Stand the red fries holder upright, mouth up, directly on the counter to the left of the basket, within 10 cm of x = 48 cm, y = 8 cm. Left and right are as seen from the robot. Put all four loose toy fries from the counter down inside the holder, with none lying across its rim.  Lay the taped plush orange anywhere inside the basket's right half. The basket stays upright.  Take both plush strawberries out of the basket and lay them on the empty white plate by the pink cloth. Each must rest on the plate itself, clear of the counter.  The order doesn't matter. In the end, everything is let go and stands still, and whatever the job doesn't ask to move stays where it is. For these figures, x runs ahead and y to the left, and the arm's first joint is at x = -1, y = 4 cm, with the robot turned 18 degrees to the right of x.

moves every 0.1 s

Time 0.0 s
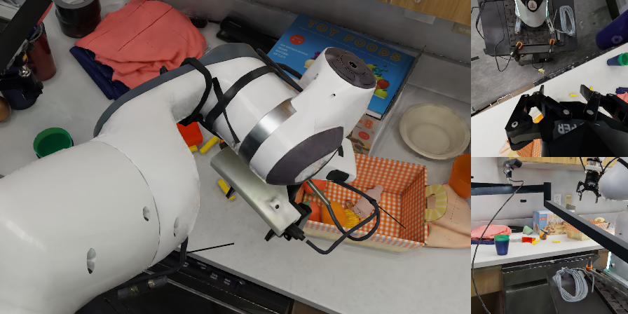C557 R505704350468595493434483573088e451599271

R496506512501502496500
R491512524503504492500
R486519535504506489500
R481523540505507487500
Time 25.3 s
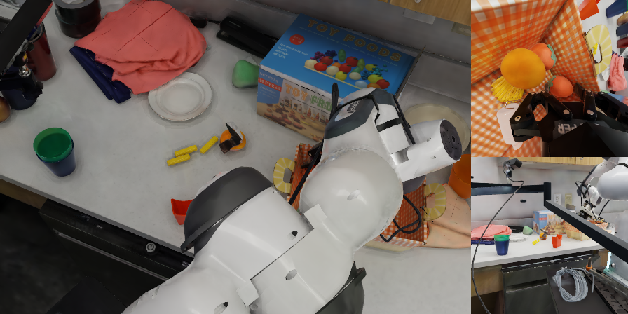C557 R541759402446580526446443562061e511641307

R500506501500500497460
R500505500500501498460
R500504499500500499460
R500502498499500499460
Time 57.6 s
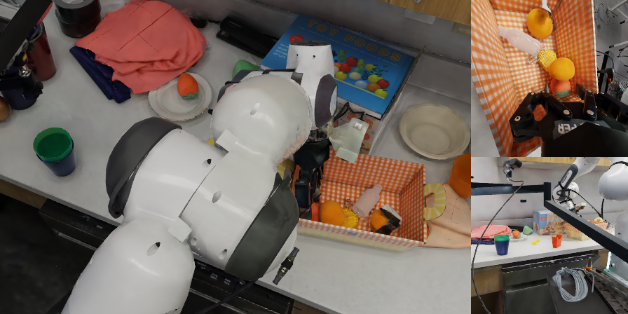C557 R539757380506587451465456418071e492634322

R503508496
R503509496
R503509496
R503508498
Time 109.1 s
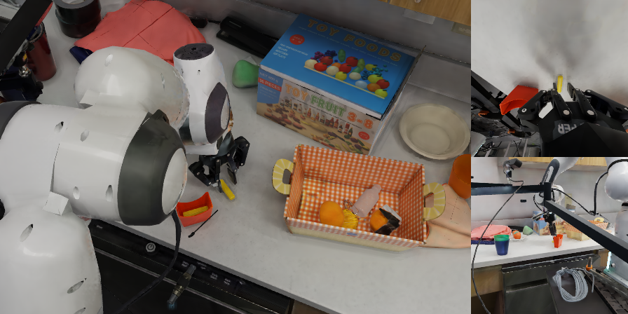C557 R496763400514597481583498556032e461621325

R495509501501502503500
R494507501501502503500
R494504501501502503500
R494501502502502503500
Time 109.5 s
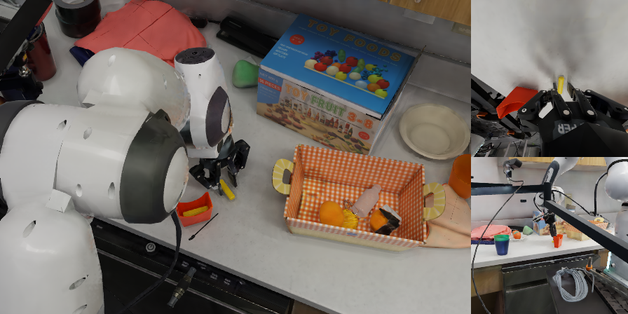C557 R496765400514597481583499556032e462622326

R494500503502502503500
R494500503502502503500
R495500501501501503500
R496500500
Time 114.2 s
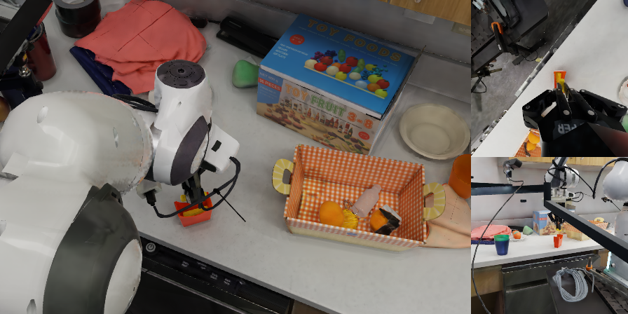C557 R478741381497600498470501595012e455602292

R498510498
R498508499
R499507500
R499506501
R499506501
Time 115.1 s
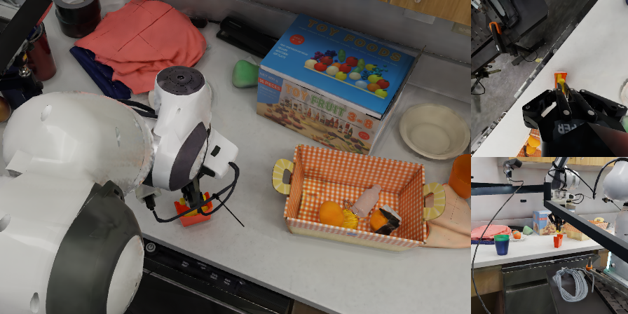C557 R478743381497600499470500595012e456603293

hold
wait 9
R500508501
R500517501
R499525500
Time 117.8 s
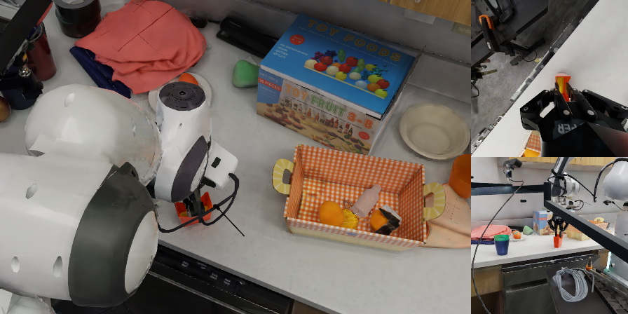C557 R478751381497600499469500595023e458605299

R501488500
R501475500
R501459500499500500515
R500445497499500500515
R499433494499500500540
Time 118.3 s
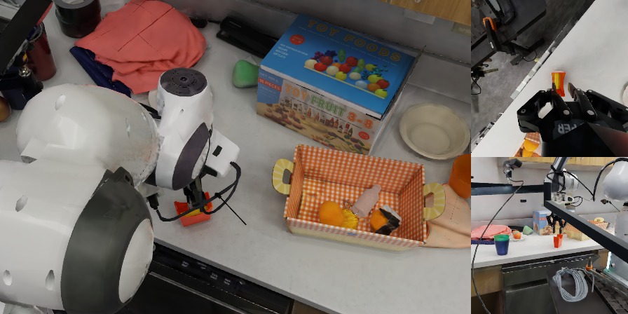C557 R478744383496600499469500595038e456604296

R499427491500500500530
R498431489500500500540
R498437489500501500536
R498457489499501500523
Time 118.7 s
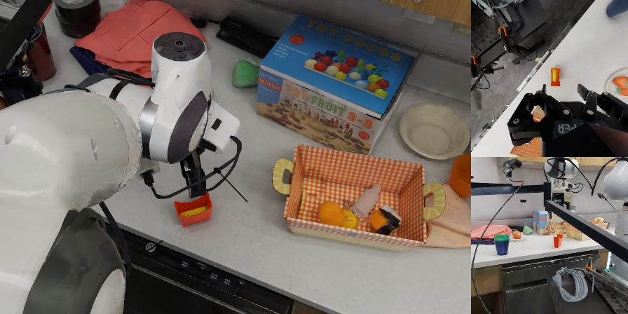C557 R478726383497600500469499595084e453601285

R498474490499501500509
R498487490
R498494491
R498494491
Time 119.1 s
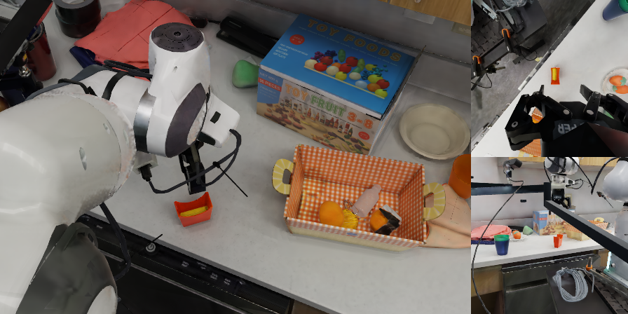C557 R478723383497600500469499595088e452600282

R498494491
R498494492
R499494494
R499494496
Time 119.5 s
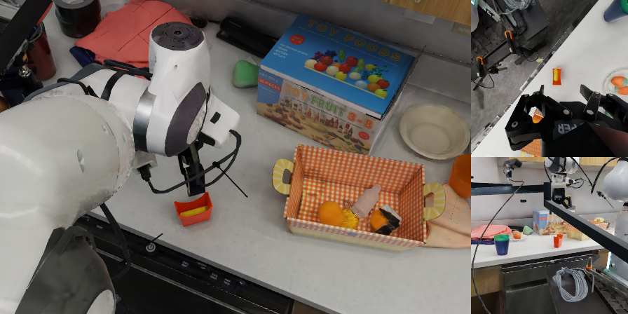C557 R478722382496600498469500595088e452600281

R499497497
R499499498
R499502498
R499503498
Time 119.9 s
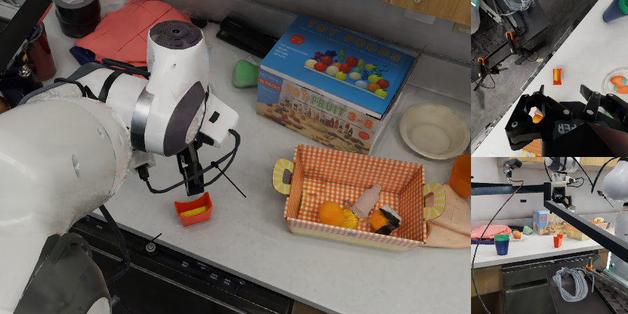C557 R478721381496600498470500595088e451600280

R500502499
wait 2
R501500502
R501500502
R501500502
R501500502
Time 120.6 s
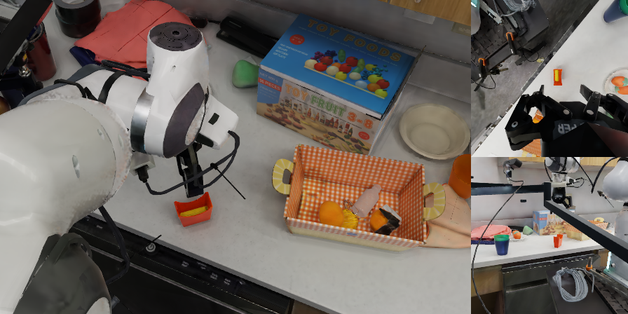C557 R478722381496600498470501595088e451600280

hold
hold
hold
hold
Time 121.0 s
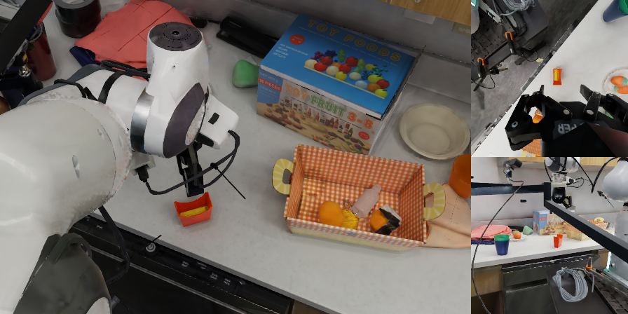C557 R478722381497600499470500595088e451600280

hold
hold
hold
hold
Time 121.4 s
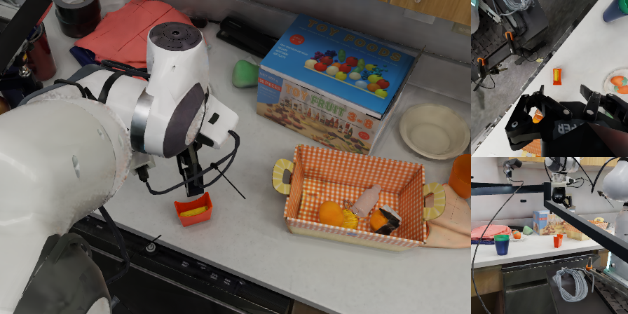C557 R478722381497600499470500595088e451600280

hold
hold
hold
hold
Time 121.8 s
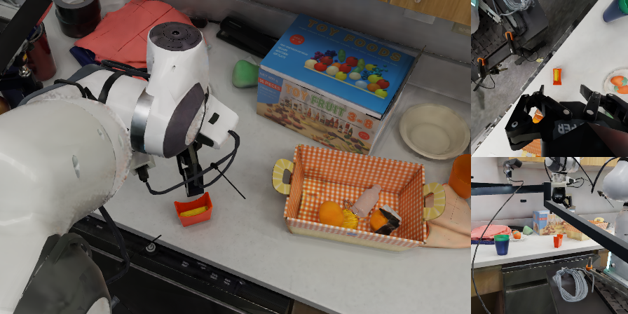C557 R478722381497600499470500595088e451600280

hold
hold
hold
hold
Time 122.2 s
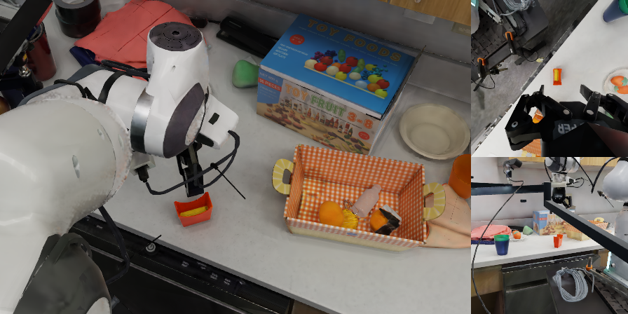C557 R478722381496600499470500595088e451600280

done
